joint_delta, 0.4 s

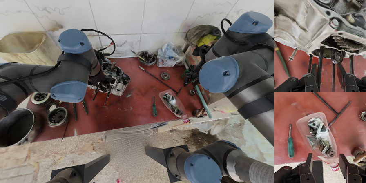R joints -81 -72 -115 -83 90 16, 371 -378 260, -1 0 -100, -13 -99 0, 46. L joints -101 -89 -114 -60 91 -8, 455 92 198, 14 0 -99, -5 -100 0, 37. Camera 146 -24 697, 44 -14 -89, -15 -99 8

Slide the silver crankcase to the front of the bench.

R500500500500500500501 L473493509495508416500
